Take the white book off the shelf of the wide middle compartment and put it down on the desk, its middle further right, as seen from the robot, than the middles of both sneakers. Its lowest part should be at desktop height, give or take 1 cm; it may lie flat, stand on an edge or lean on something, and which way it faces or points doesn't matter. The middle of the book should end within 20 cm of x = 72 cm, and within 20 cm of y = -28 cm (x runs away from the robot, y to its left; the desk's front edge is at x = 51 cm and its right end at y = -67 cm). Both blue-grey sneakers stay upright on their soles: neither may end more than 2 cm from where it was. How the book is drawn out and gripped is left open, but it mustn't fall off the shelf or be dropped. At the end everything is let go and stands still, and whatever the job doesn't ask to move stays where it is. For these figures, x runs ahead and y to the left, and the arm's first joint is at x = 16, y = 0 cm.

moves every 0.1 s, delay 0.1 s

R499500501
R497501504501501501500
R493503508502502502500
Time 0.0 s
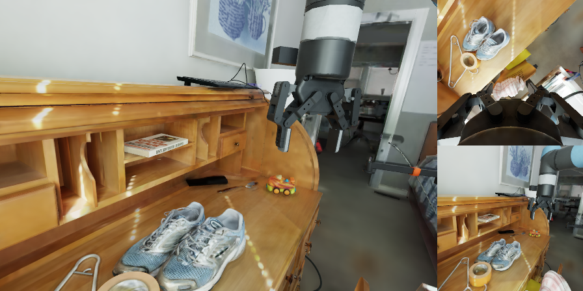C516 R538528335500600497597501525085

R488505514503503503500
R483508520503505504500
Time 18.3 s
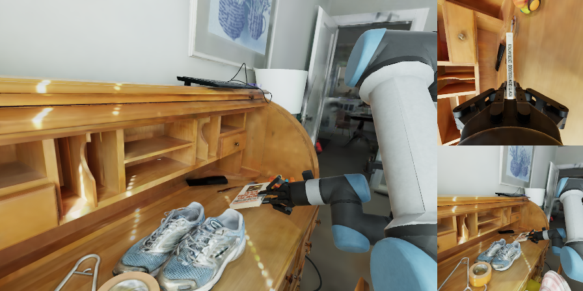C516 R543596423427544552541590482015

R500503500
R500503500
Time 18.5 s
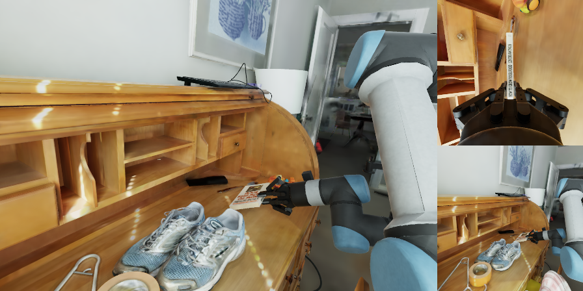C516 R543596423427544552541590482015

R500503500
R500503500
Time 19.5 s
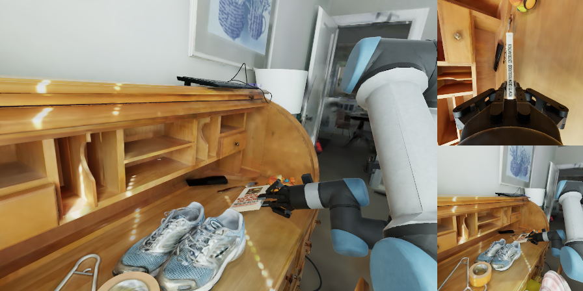C516 R544599423427544552541590482015

hold
hold
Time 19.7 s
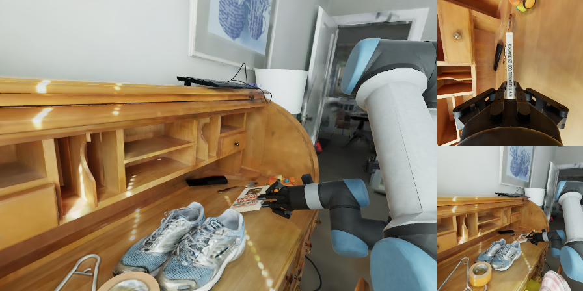C516 R543599423427544552541590482015

hold
R500502500500500500515
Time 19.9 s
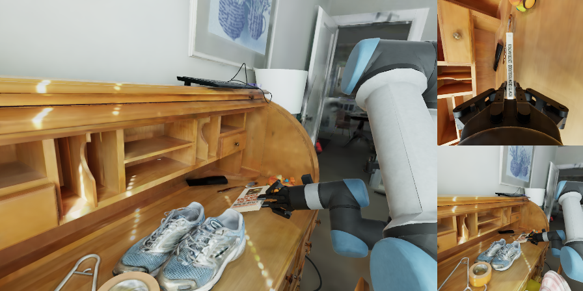C516 R544599423427544552541590482015

R500504500500500500515
R500506500499500500527
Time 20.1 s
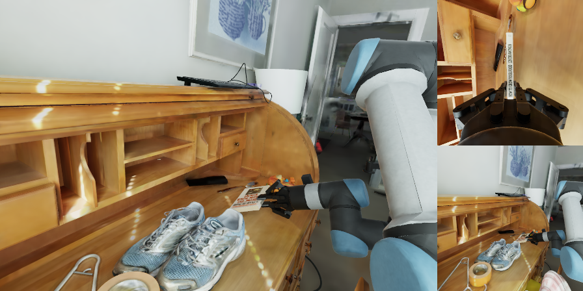C516 R543599423427544552541590482015

R500508500500500500527
R500508499500500500532
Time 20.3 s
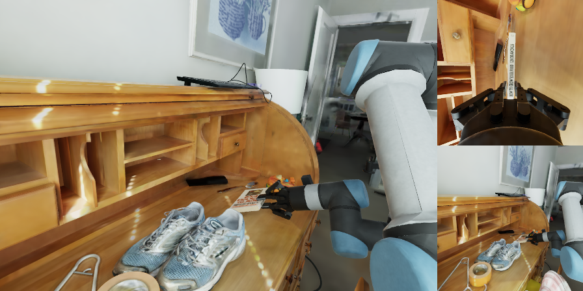C516 R543600422427544552541590482030

R501507499500500500522
R504505497500500500512
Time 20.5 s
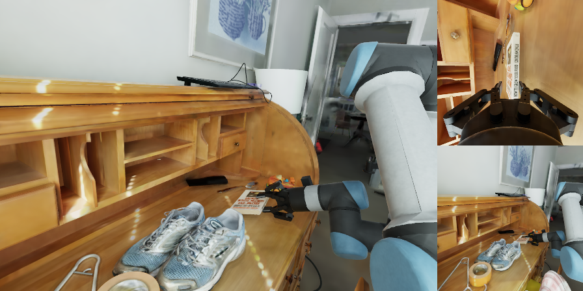C516 R543601422427544552541590482042

R507503496500500500510
R510502494
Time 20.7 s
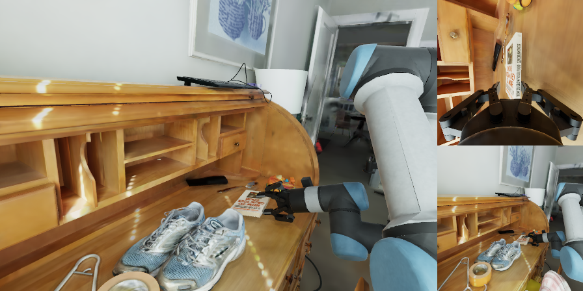C516 R544601422427544552541590482052

R511501493
R512501492
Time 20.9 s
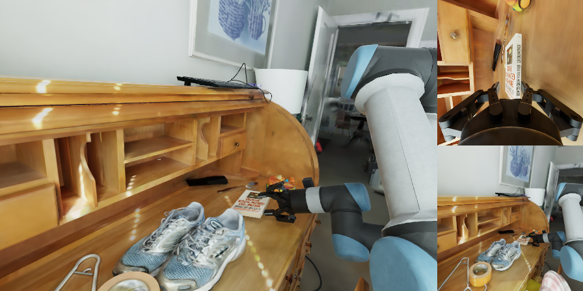C516 R546601421427544552541590482052

R512501491
R512500491
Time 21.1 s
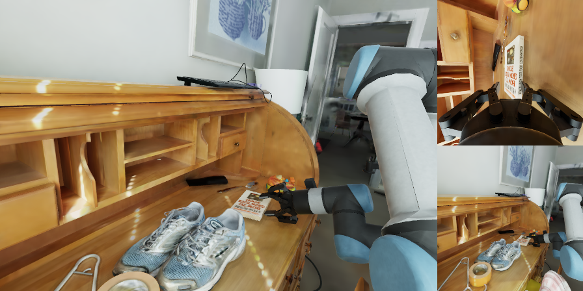C516 R547602421427544552541590482052

R512499491
R512496491499500500505
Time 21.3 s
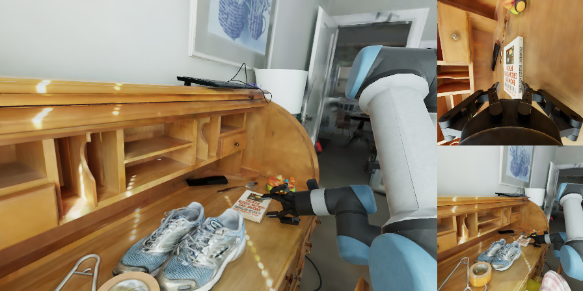C516 R548602420426544552541590482052

R512493491500500500505
R513490491500500500512
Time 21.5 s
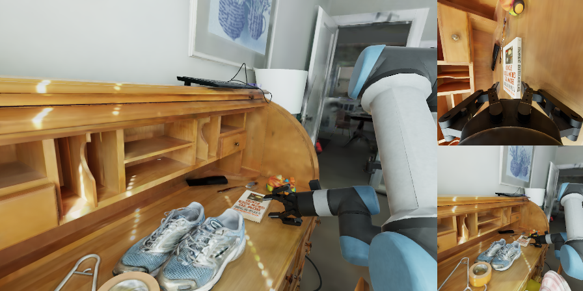C516 R550602419426544552541590482052

R513487491500500500512
R513485491500500500515
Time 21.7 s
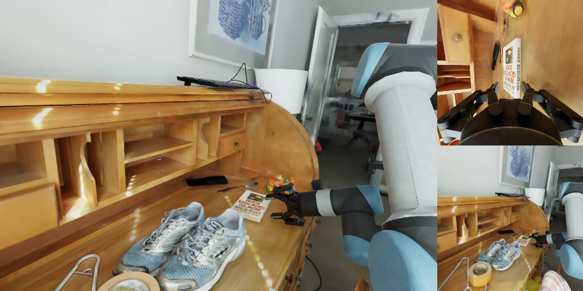C516 R551600418426544552541590482057

R513484491500500500515
R512483491500500500515
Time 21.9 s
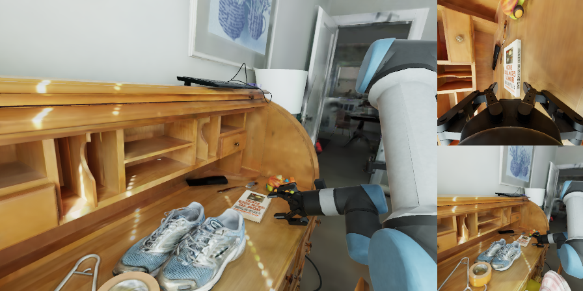C516 R553599417426544552541590482064

R512483491500500500514
R512483491500500500515
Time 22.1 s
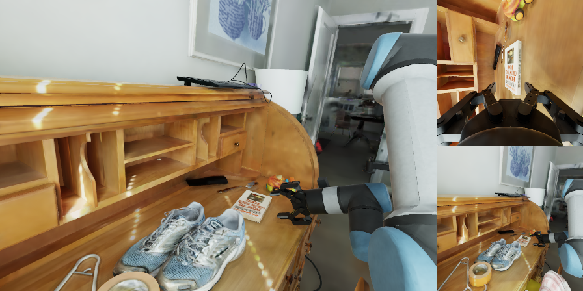C516 R554597416426544552541590482071

R512483491499501500514
R509487493499501500509
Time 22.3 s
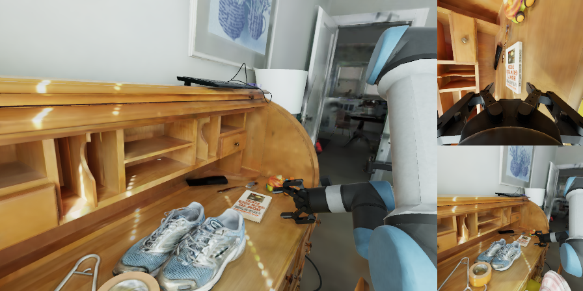C516 R556595415426544552541590482077

R506491495499500500507
R504494497
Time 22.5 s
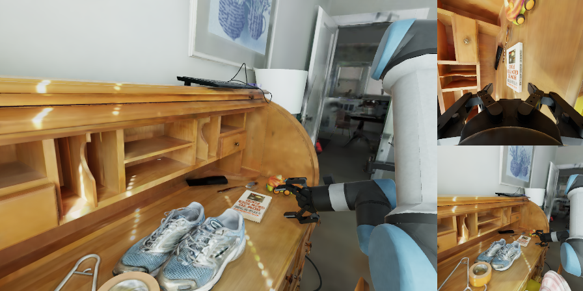C516 R557593414427544552541590482085

R502496498
R501498499
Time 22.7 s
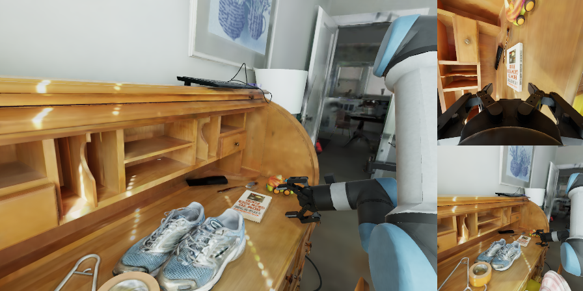C516 R557593414427544552541589482085

hold
hold
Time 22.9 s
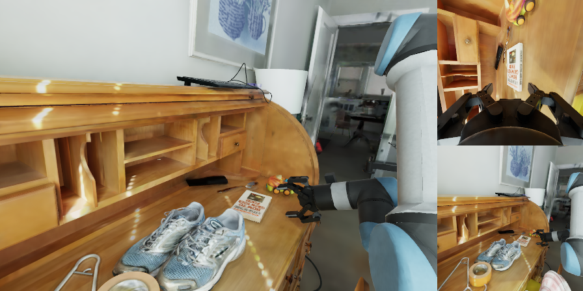C516 R557593413426544552541589482085

hold
hold
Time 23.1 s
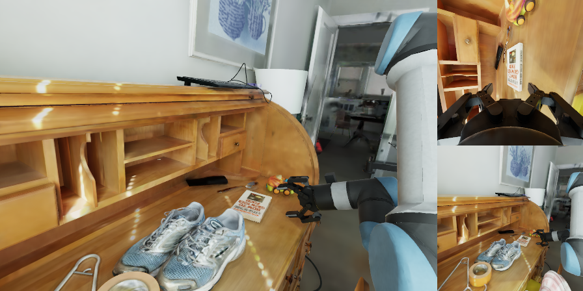C516 R557593413426544551541589482085

hold
hold
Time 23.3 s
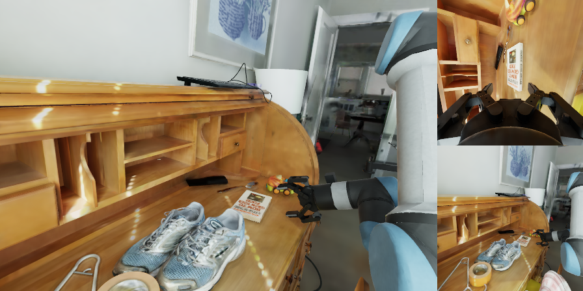C516 R557593413426544551541589482085

hold
hold
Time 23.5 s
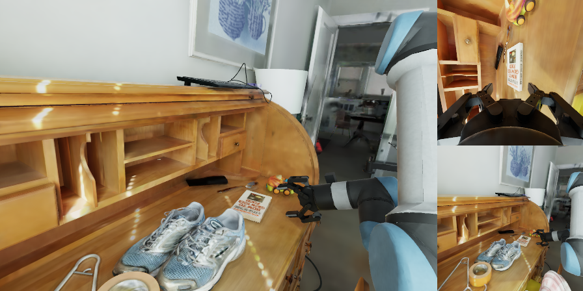C516 R557593413426544551541589482085

hold
hold
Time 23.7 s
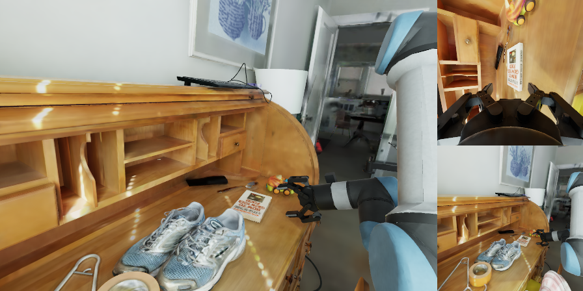C516 R557593413426544552541589482085

hold
hold
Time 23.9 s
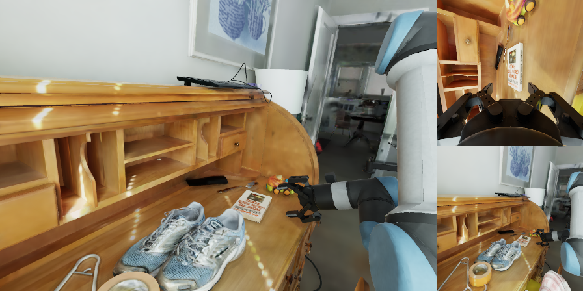C516 R557592413427544552541589482085

hold
hold
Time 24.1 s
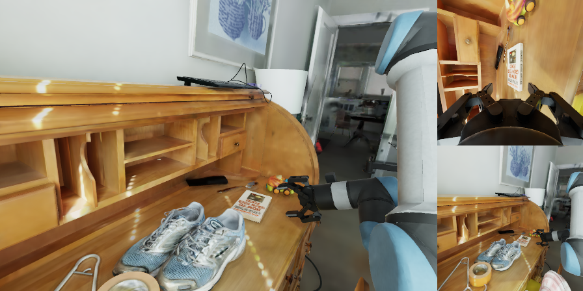C516 R557592413427544552541589482085

hold
hold
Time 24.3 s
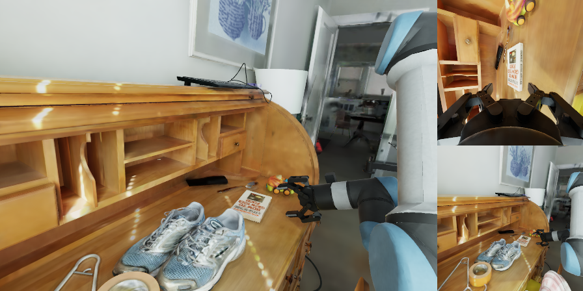C516 R557593413427544552541589482085

done
